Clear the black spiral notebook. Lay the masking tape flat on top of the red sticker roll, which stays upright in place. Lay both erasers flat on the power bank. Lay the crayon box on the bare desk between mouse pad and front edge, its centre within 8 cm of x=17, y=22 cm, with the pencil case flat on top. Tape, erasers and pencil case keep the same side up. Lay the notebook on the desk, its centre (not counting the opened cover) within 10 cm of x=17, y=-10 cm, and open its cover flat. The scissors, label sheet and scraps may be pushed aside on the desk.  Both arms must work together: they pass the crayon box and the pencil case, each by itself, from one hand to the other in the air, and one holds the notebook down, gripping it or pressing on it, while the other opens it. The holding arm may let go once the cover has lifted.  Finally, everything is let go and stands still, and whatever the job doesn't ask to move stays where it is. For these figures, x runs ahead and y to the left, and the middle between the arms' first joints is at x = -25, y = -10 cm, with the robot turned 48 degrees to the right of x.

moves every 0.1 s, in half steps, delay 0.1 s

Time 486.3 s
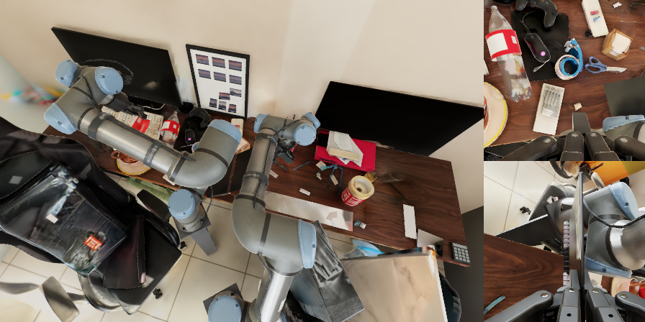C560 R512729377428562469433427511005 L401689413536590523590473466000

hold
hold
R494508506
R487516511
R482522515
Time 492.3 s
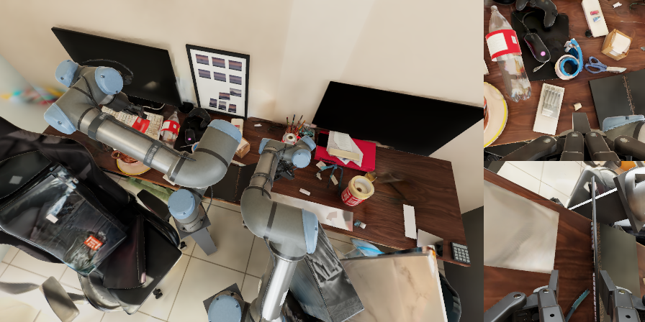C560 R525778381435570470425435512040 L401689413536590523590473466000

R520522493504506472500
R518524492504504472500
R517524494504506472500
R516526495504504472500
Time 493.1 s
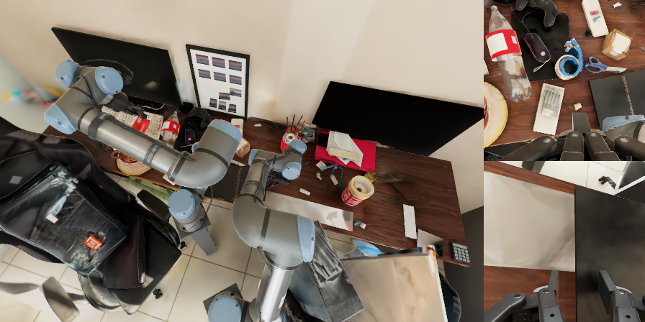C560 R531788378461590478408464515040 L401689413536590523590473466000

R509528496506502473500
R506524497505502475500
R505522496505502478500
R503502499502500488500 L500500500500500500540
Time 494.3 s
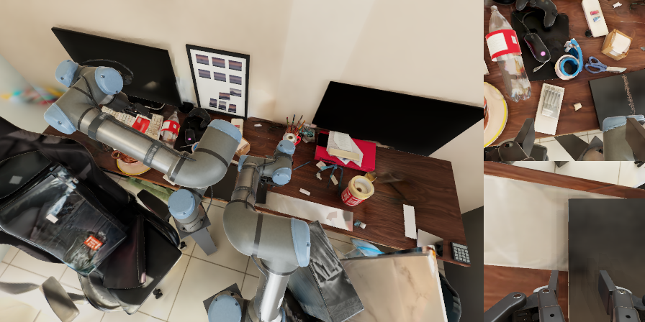C560 R533788377480596481403483515040 L401689413536590523590473466085

R501482503
R501484503500500500540
R501486503500500500540
R499486502501500498540
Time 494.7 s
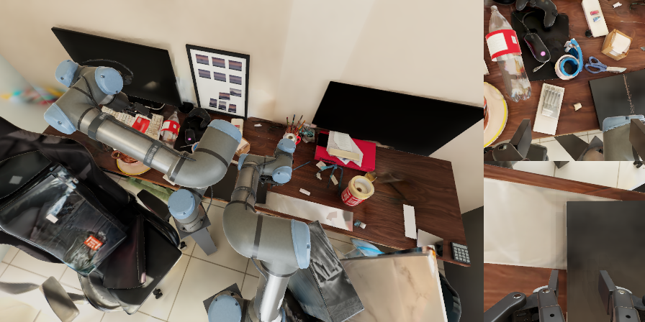C560 R533785377480596481403483515047 L401689413536590523590473466088

R499488502503500499535
R501488503503500499522
R502492501500500500510
R502490501
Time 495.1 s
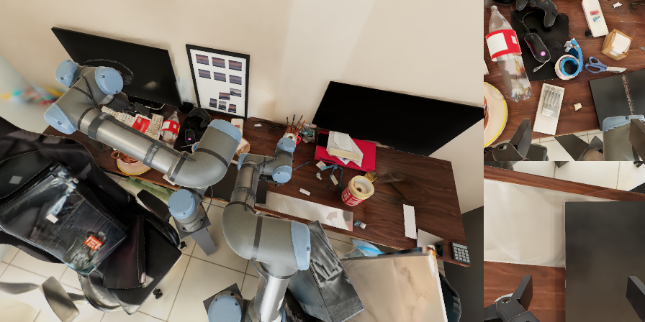C560 R533784377480596482403483515087 L401689413536590523590473466088

R502492501
R500494500
R501494503
R501492503
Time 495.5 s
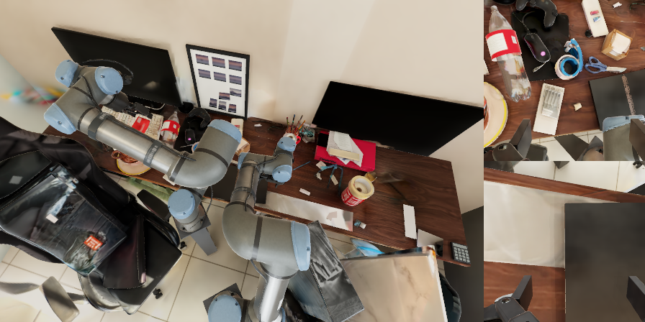C560 R533783377480596481403483515088 L401689413536590523590473466088

R501492503
R500492500
R502490501
R502490501
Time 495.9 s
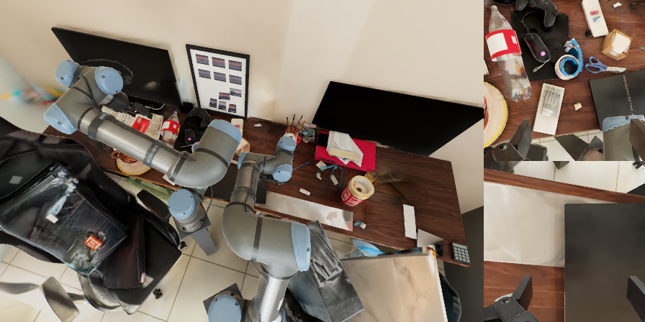C560 R533782377480596481403483515088 L401689413536590523590473466088

R501492503
R501492503
R501492503
R502492501
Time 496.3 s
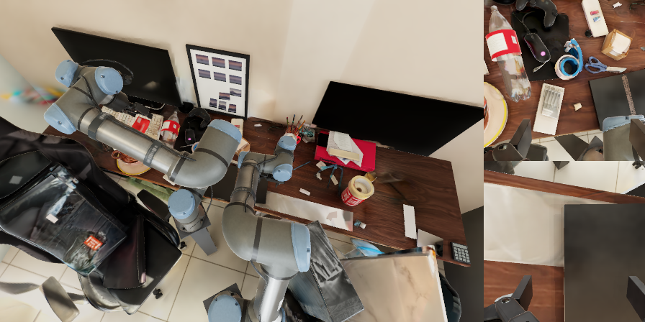C560 R533781377480596481403483515088 L401689413536590523590473466088

R501494503
R501496503
R501496503
hold
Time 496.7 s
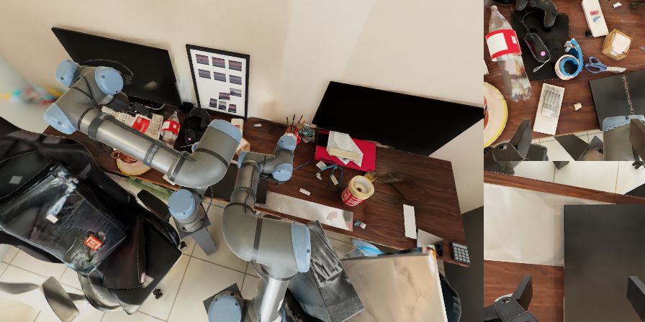C560 R533780377480596481403483515088 L401689413536590523590473466088

hold
hold
hold
hold
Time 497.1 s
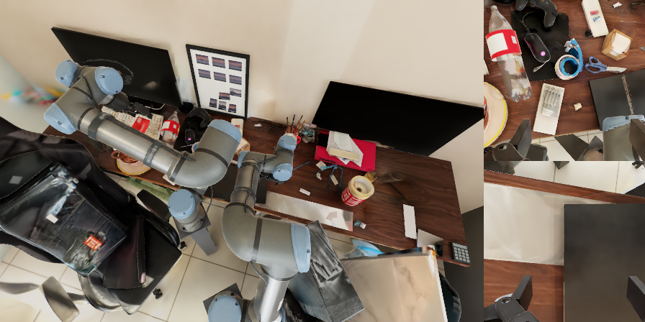C560 R533780377480596482403483515088 L401689413536590523590473466088

hold
hold
hold
hold
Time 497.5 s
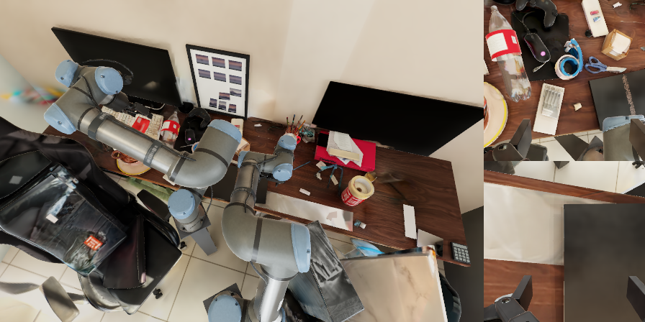C560 R533780377480596482403483515088 L401689413536590523590473466088

hold
hold
hold
hold
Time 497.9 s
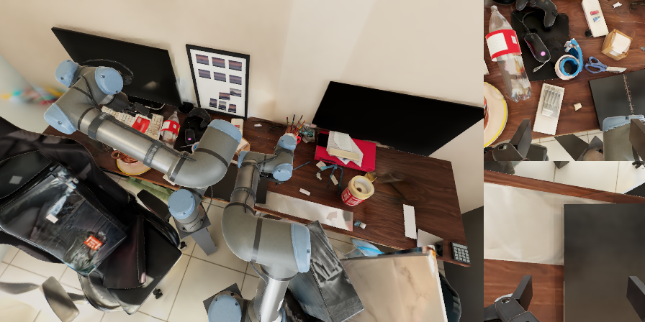C560 R533780377480596482403483515088 L401689413536590523590473466088

done
